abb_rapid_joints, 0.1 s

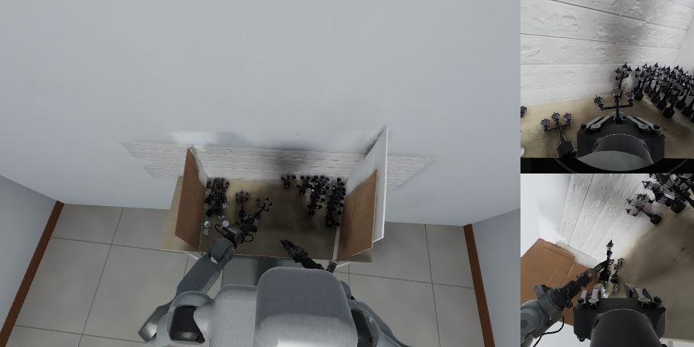R joints -103 42 11 114 79 4 -22, 292 -70 119, 66 72 -21, 25 -47 -85, 45. L joints 75 -59 -5 -113 -30 22 -3, 429 46 108, 75 -51 -42, -46 -86 21, 6. Camera 76 34 1394, 40 2 -92, 6 -100 0
T_ROB_R: MoveAbsJ [-103.1,41.6,11.3,113.9,78.9,3.6,-22.1], vmax, fine, tool0;
T_ROB_R: g_MoveTo 45.3;
T_ROB_L: MoveAbsJ [75.1,-58.9,-5.4,-112.6,-30.5,21.5,-2.9], vmax, fine, tool0;
T_ROB_L: g_MoveTo 6.4;

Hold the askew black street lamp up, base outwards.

T_ROB_R: g_MoveTo 43.6;
T_ROB_L: MoveAbsJ [75.9,-58.6,-3.4,-110.1,-33.7,13.4,7.6], vmax, fine, tool0;
T_ROB_L: g_MoveTo 0.0;
